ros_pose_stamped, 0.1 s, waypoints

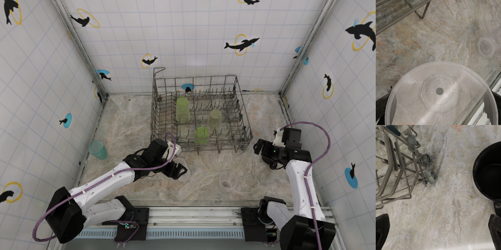R 251 -317 161, 55 13 -83, -24 -92 -31, 95. L 185 72 136, 25 -60 -76, -62 -70 35, 82. Camera -171 15 971, 57 2 -82, 0 -100 -2
right_pose: {position: {x: 0.2506, y: -0.3174, z: 0.1607}, orientation: {x: -0.942, y: 0.162, z: -0.270, w: 0.117}}
right_gripper: {position: 0.0953}
left_pose: {position: {x: 0.1849, y: 0.0723, z: 0.1365}, orientation: {x: 0.894, y: -0.282, z: 0.223, w: 0.267}}
left_gripper: {position: 0.0816}

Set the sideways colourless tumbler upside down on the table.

right_pose: {position: {x: 0.2414, y: -0.2347, z: 0.1879}, orientation: {x: -0.898, y: 0.179, z: -0.274, w: 0.294}}
right_gripper: {position: 0.0955}
left_pose: {position: {x: 0.1909, y: 0.0630, z: 0.1790}, orientation: {x: 0.854, y: -0.164, z: 0.239, w: 0.432}}
left_gripper: {position: 0.0770}
